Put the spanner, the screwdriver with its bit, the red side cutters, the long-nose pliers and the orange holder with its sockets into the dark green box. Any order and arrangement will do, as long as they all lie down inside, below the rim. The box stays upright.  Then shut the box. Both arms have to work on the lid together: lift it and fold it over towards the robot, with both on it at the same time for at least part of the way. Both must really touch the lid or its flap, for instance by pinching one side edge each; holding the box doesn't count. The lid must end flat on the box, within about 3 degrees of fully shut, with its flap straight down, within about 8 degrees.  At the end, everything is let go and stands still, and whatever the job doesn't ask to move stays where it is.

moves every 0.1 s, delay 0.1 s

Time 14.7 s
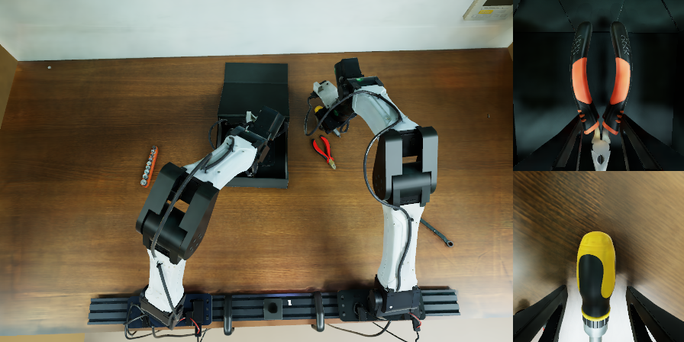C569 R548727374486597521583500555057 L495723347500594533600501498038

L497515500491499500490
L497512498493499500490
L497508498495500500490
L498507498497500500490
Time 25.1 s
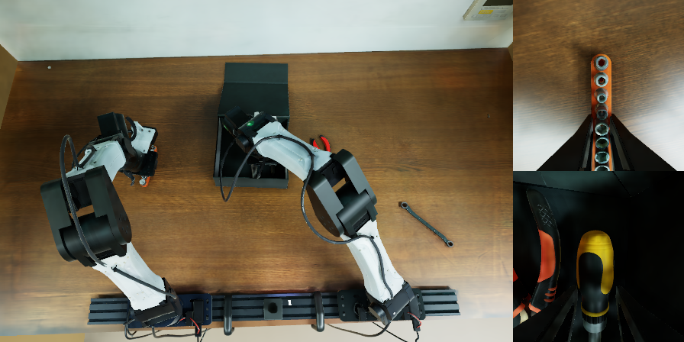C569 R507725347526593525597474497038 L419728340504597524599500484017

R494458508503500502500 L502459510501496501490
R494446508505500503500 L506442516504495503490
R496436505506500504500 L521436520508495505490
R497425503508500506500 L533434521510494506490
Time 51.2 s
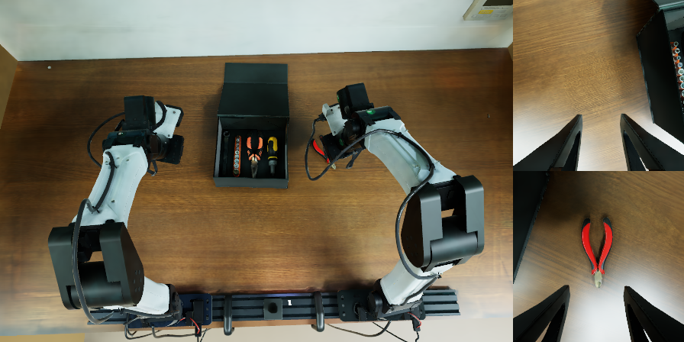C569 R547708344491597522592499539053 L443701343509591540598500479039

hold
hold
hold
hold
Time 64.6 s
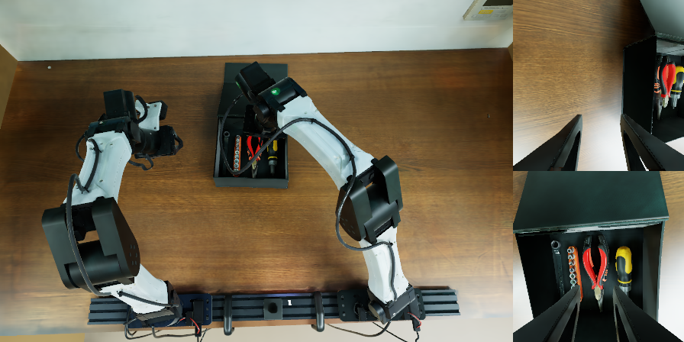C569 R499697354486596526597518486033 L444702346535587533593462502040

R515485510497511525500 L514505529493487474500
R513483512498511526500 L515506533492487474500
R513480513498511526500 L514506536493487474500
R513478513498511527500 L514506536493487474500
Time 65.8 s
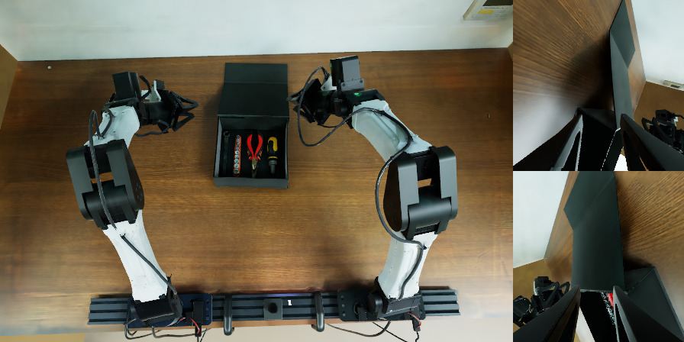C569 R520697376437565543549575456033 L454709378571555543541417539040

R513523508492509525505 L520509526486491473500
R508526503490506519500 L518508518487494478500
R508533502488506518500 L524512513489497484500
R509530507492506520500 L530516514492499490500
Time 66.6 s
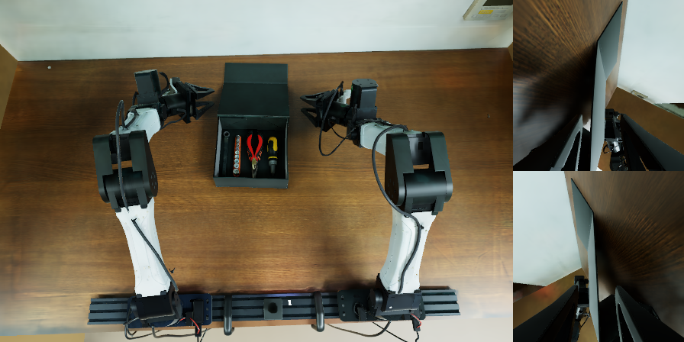C569 R528714384427543553512584447037 L466714391579540547514414549040

R479496513500499503500 L518517510496499499500
R482492515 L510513506497499499500
R486492517503501502500 L504509505
R487496517 L502509504
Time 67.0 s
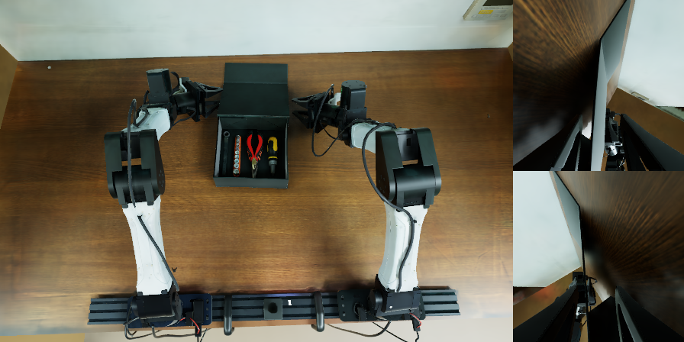C569 R522717385425543551510583445037 L471717393579540546513415551040

R487498514 L503509503
R488497513 L503509503
R489494514 L503508502
R490494514 L503505501
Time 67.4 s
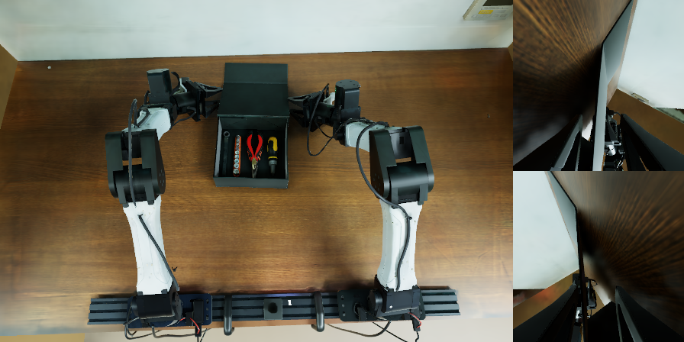C569 R520719387425543551509583444037 L471718394579540546512416552040

R490494514 L502502500
R491494512
R492494510
R494494508
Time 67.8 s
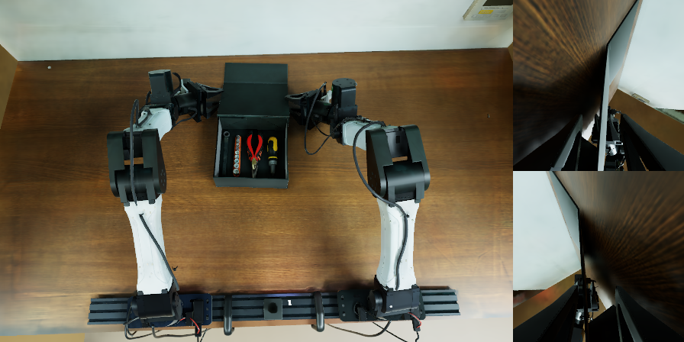C569 R518719389425542551509583445037 L471719394579540546512416553040

R495494508
R495494508
R495494508
R496494505
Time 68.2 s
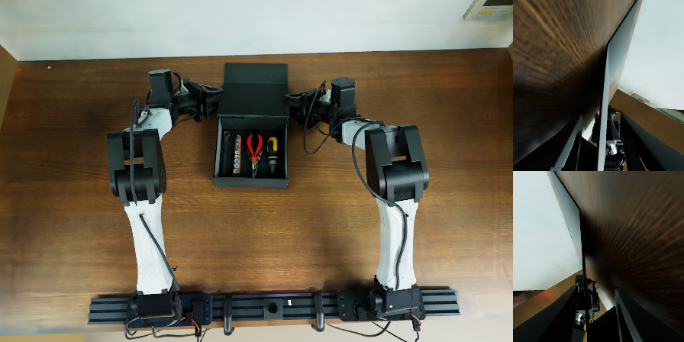C569 R517719390425542552509583445037 L471719394579540546512416553040

R497495503
R499497502
R500498502
R500498501
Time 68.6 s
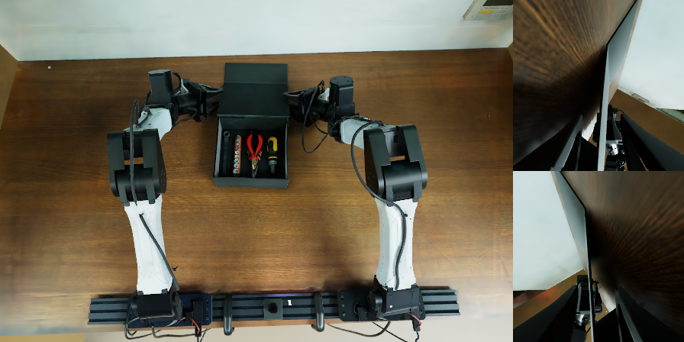C569 R517718391425541552508584446037 L471719394579540546512416553040

hold
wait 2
R500498499500499500495 L502500499500501500495
R499496499500498500495 L504500497500501499495
R499496499500498500495 L504500497500501499495
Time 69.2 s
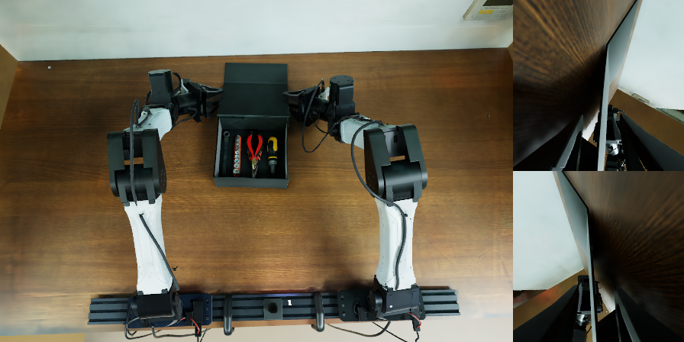C569 R517718391425541552508584446034 L471719394579540546512416552037

R499496499501498500495 L503501496499501499495
R499494500504496500495 L503499497502504499495
R499491501507493501495 L502496498505507499495
R498486502513488501495 L502491500510511500495
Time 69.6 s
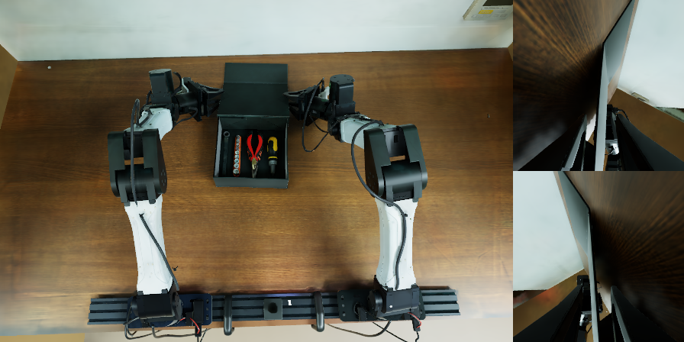C569 R516717391425541552509584447027 L472718394580539546513415551030

R499484502518485501495 L501486501515514500495
R499484500520483500495 L500482501520516501495
R501479501523482500495 L499481500522516501495
R501476500525482500495 L500479499524516501495
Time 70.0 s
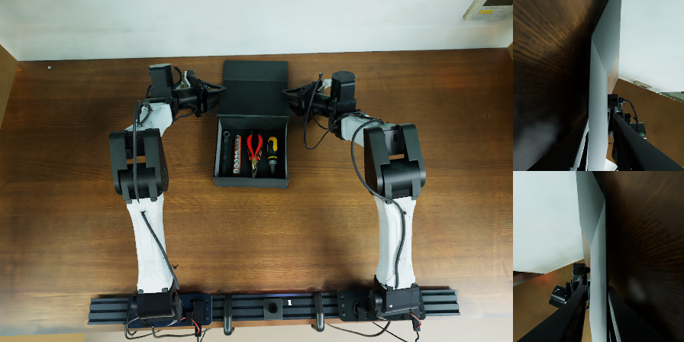C569 R515714392418533548514591461021 L474715395585534540519410538024

R501475499526482501495 L497478498524515501495
R501476497526483500495 L495479497524514501495
R501477496525483499495 L494479496525514501495
R502477495526484499495 L493478495526513502495
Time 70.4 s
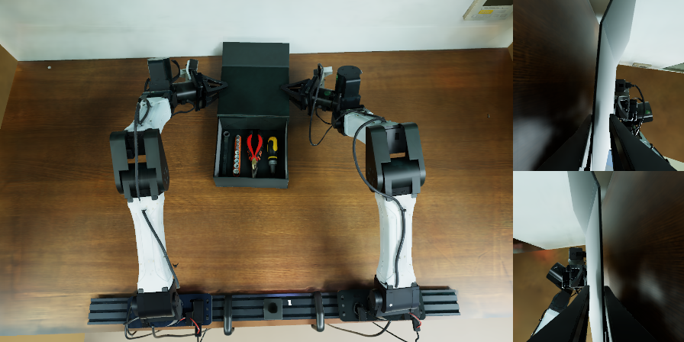C569 R514708393411522541518597485014 L476709395590528534524404516017

R503476495527484498495 L493478495527512502495
R503476494527485498495 L492478495528511503495
R504475493528486498495 L492479494527510504495
R504474491528486498495 L492476492528510504495
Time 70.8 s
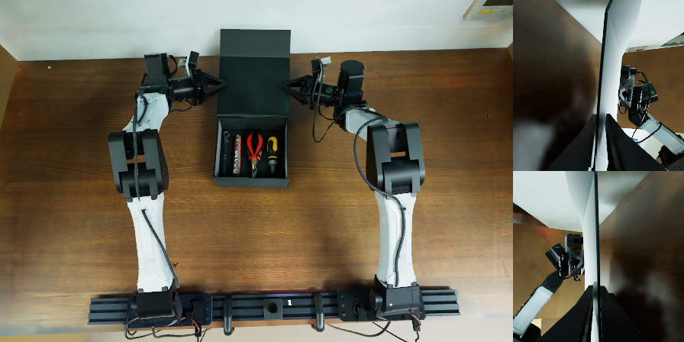C569 R513703392407516533520597510008 L476704394593524529527404491011

R505473489530486497495 L493475491529509504495
R505472487533486497509 L493473490529508505495
R504471485535486497500 L492474489530507507509
R504471483535488496500 L491475487531506509500
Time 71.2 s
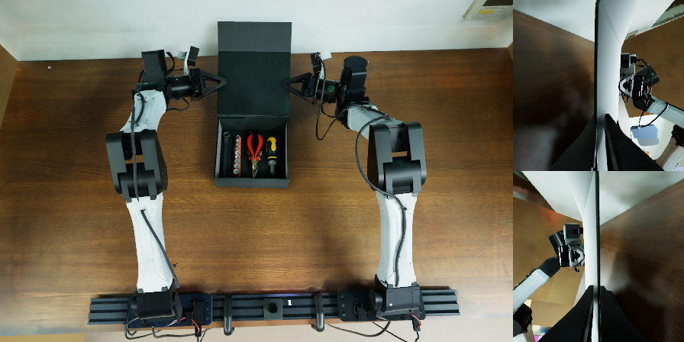C569 R513698390404511527520593532007 L476699392595519525527410467009

R504471482534489496500 L492475486533506509500
R504473481534491496500 L492477485533505509500
R503475480533492496500 L492479484532505510500
R503477479532494496500 L492481483531504510500
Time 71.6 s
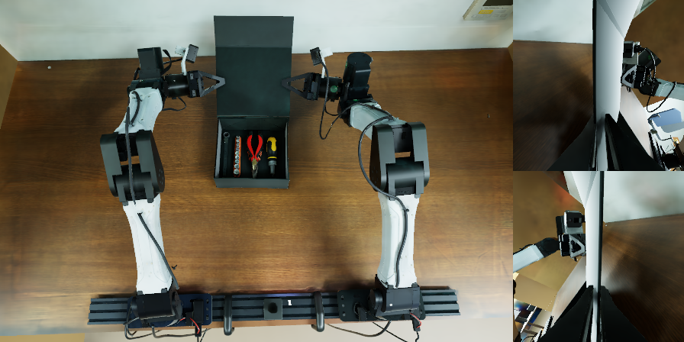C569 R513693387402507520518579559008 L476693389595519524529424443010

R503479479531495496500 L492483483532504510500
R503481478530496495500 L492485482531504510500
R503482478529497495500 L492486482531504510500
R504484478530497495500 L492488482531504511500
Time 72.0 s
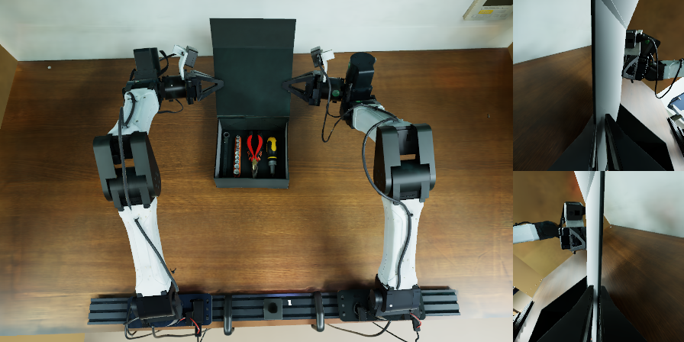C569 R513688382402506517518559579007 L475689384596518524530444423010

R504485478529498496500 L492489481531503511500
R504487477530498496500 L492491481532502511500
R503488477529498495500 L492492480531502511500
R503490477528498495500 L492494480530502511500
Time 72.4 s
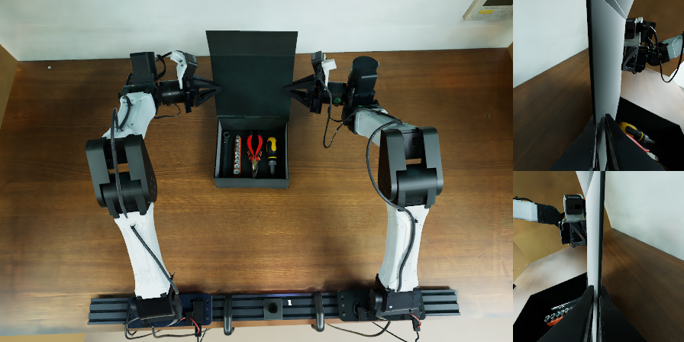C569 R513686376401505516517535592007 L475686378596517524528469409009

R503491476529498495500 L492495480530502511500
R503493476529498496500 L492496480531502511500
R503494475530498496500 L492498479531502511500
R502496475529498496500 L492499479530501511500
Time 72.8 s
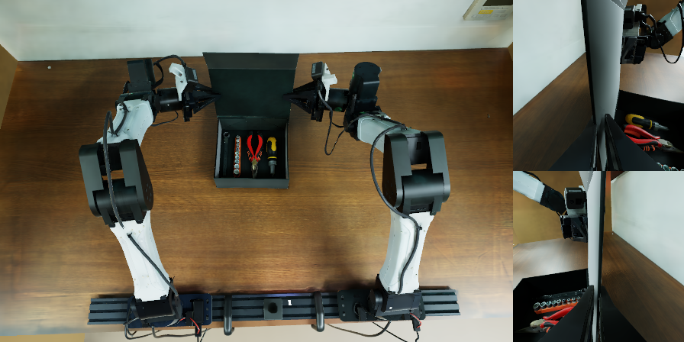C569 R513685370401505515516508598007 L475685372595517524525496403009

R502498475529497496500 L492500479530501510500
R502499475529497496500 L492502479529501510500
R501500475529497496500 L492503479528501510500
R501501475529497496500 L492505479528501509500
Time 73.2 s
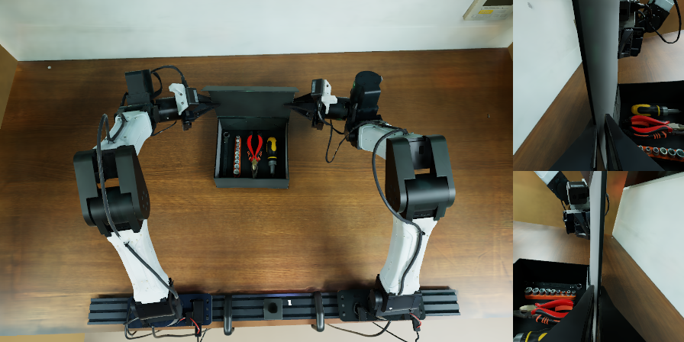C569 R513686364401505514513481597006 L474686366595517526521525406009

R501499475530497497500 L492503479529501509500
R500499476531497497500 L492499478529501508500
R500500476529496497500 L492498478528501507500
R500501477529496497500 L493500479527501507500
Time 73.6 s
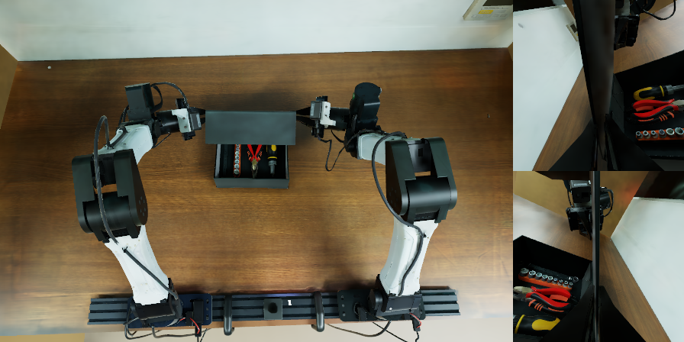C569 R513690358401505513509455589006 L474691361594516529516552416009

R500502477530496497500 L493502479526501506500
R500503477530496497500 L494503479526501506500
R500504478530496497500 L494504479525501506500
R500505479531496498500 L495504480524502506500
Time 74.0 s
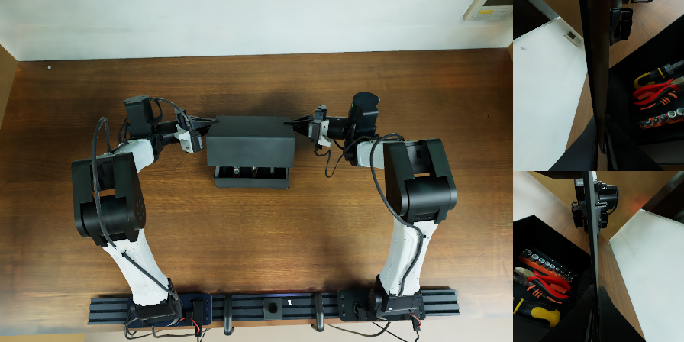C569 R513694354401506512505433574006 L473695356594515532511573433009

R500506480531496498500 L495505481525502506500
R500510482529496498500 L495507482525502505500
R500514483527496498500 L496511481522502505500
R500513485519497498500 L496511483513502503500
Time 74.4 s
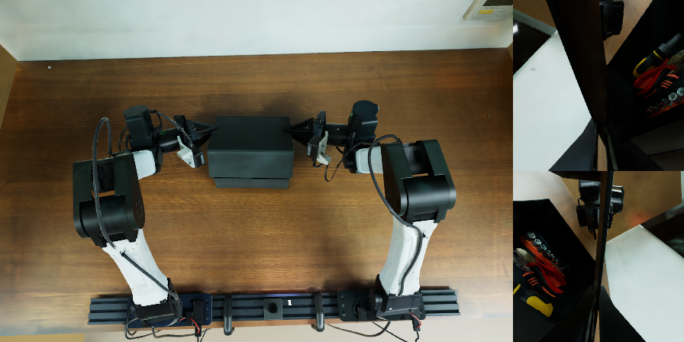C569 R513696350401505511501413550006 L473697354593512534504590457009

R500513486516497498500 L496514485511501502500
R500513488515498498500 L495514487511500502500
R500513488515498498500 L496515487508500501500
R500512489513498499500 L496514488505500501500
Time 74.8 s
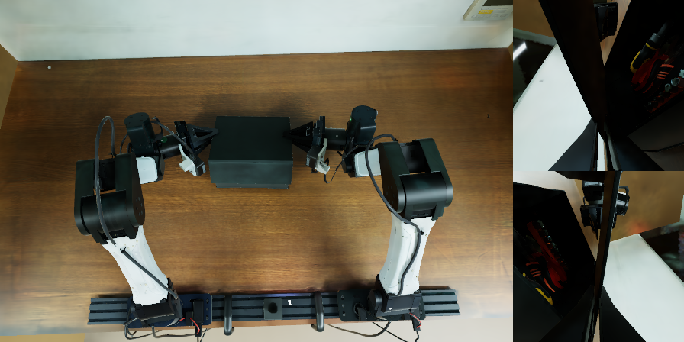C569 R513700349401505510499406534006 L473699352593509535500597474008

R500512490512498499500 L496514489505500501500
R500512490511498499500 L496514489506500502500
R500512491511498498500 L496515489507500502500
R500510491508499499500 L495511489504500501500
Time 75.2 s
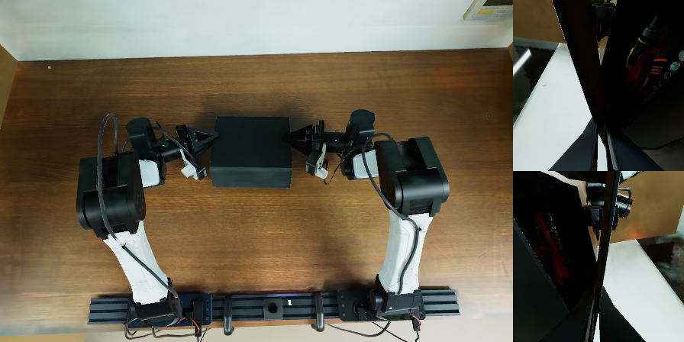C569 R513702348401504510498402521006 L473702351593508535498599484008

R500507491505499499500 L495509490
R501505492 L495506490
R501503492 L496506491
R500503492 L496506491
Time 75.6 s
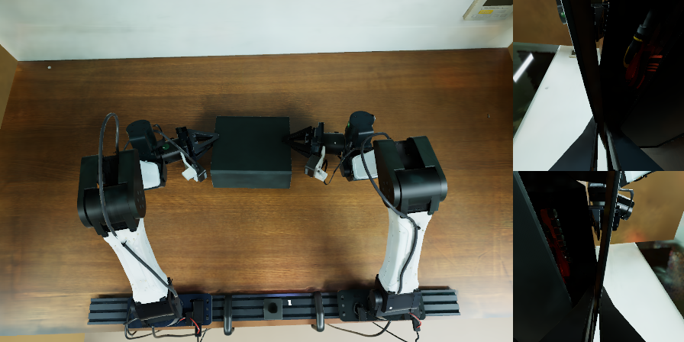C569 R513704348401505509497401514006 L472703351593508535496599488008

R501503492 L496506491
R500502493 L497504493
R500500495 L498502496
R500498496 L500500498
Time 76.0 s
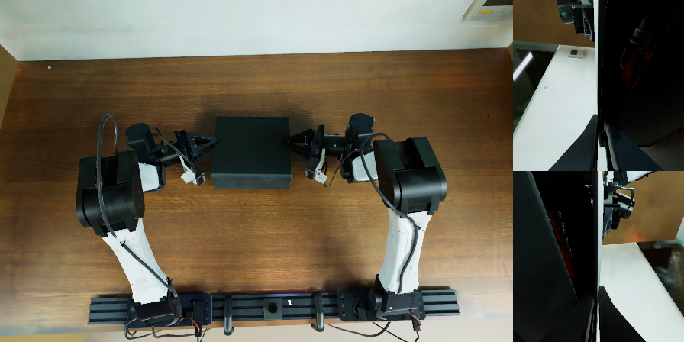C569 R513705347401505510496401514006 L472705349593508536497599486008

R500497497 L500500499
R500497498
R500496499
R500496499
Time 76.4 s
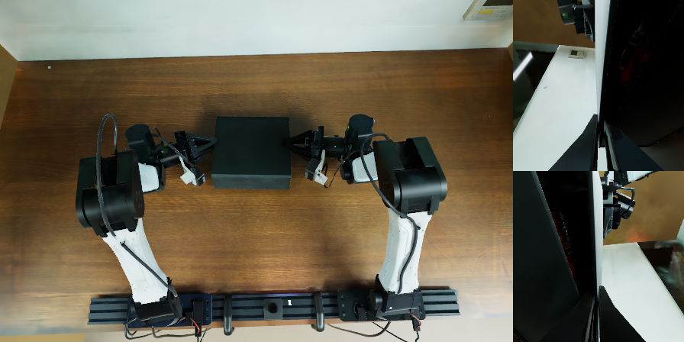C569 R513706346401505510496401515006 L471705349593508535497599486008

R500496499
R500496499
R500496500
R500498500
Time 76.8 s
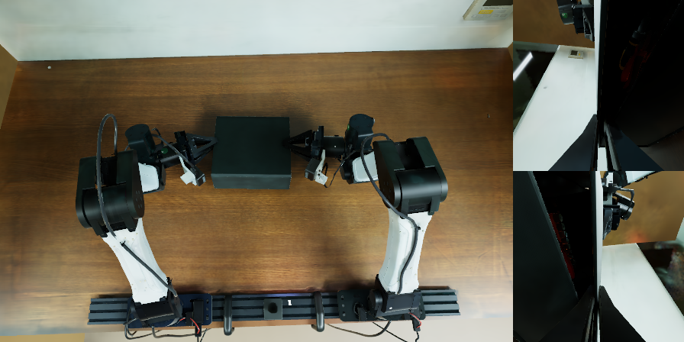C569 R513705346401505509496401515006 L471705349593508535497599486008

hold
hold
R500500500500500500514 L500499500500500500514
R500500500500500500508 L500499500500500500506
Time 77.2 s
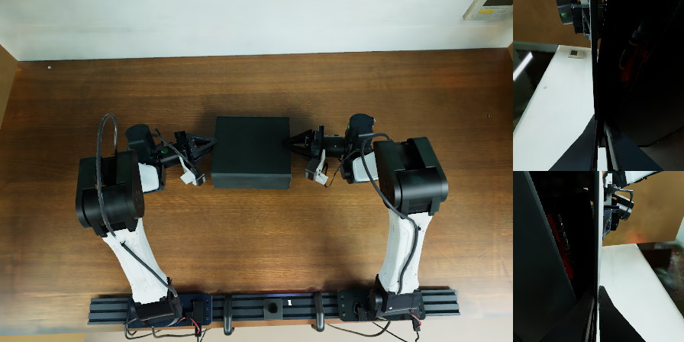C569 R513705346401505509496401515009 L471705349593508535497599486011

hold
hold
hold
hold
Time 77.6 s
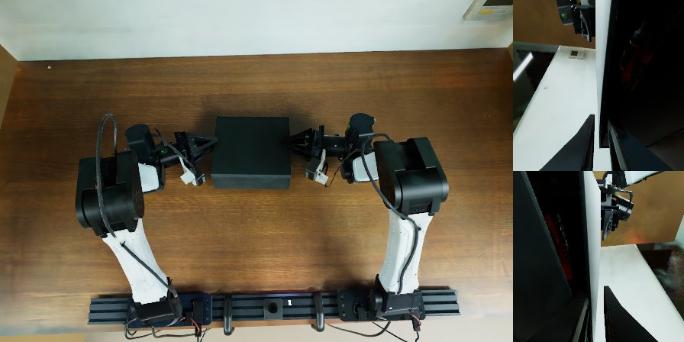C569 R513704346400505508496401514015 L472705349593508535497599486015

hold
R509501506499503500500 L489501503500497500500
R519501511499506500500 L479501505500494500500
R530496515499509500512 L467495506500491500512
R538491518499511500512 L463490505500490500512
R537487518500511500506 L466486504500491500506
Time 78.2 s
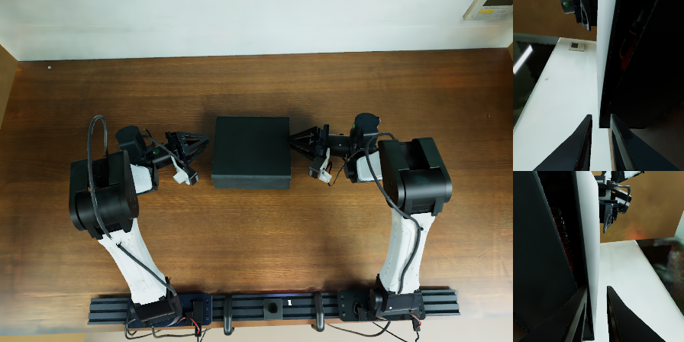C569 R518704348401505513497401515023 L464705350591508542499599484023

R525488512501507500500 L479485503502494501500
R519491509500506500519 L484480503504496502519
R517492507499505500519 L485480503504496502519
R519491508500506500509 L483480504505495502509
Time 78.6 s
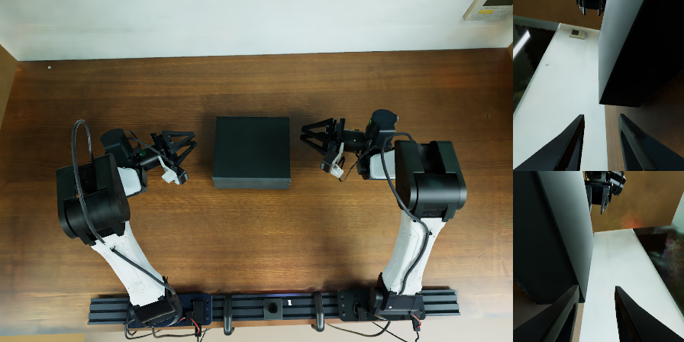C569 R526701352402505520498401515040 L456704351587509548501598481040

R518491508500505500500 L485480504505496502500
R515493506500505500500 L488483503504497502500
R513495506500504500500 L490483503503497501500
R512495505500504500500 L490483503504497502500
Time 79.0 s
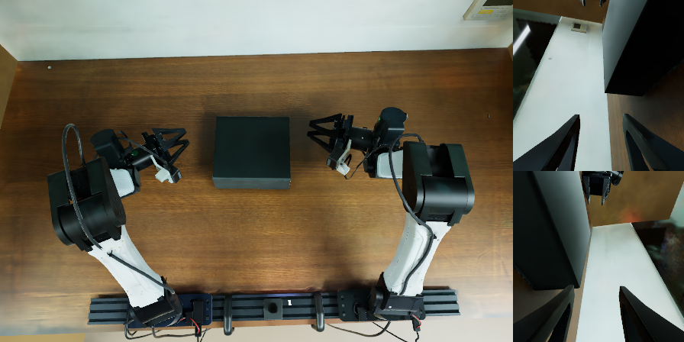C569 R530698354403505524499401515044 L451701351585508552501598482044

R512495505499504500500 L491484503504497502500
R512495505499504500500 L491484503503497502500
R511495505500504500500 L492485503503498501500
R509497505 L494486503503498501500
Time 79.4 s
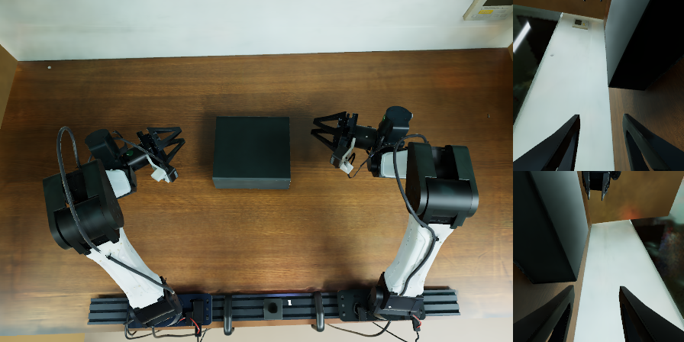C569 R532697355404505527499401515044 L449700351584508554502598482044

R507498504 L496487503503499502500
R506499503 L498488503503499501500
R505499503 L498487503504499502500
R505499503 L498488503504499502500
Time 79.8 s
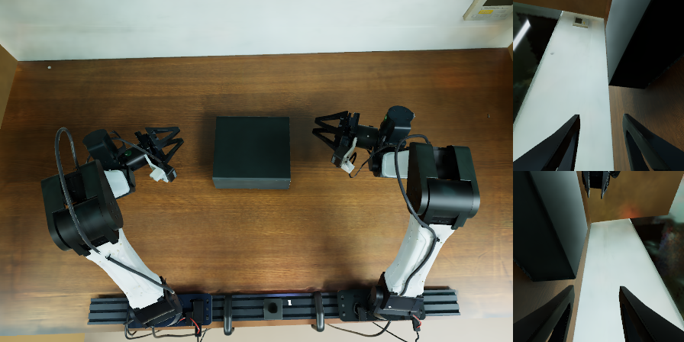C569 R533696355404505527499401515044 L448699351583508555502598482044

R505499503 L498489502
R505499503 L498491502
R503499502 L498494502
R501500502 L499498502
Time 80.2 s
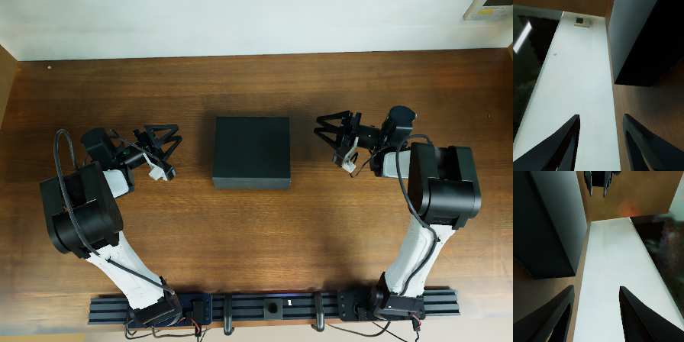C569 R534696355404505528500401515044 L448697352583508555501599485044

L499499501
L499499501
hold
hold
hold
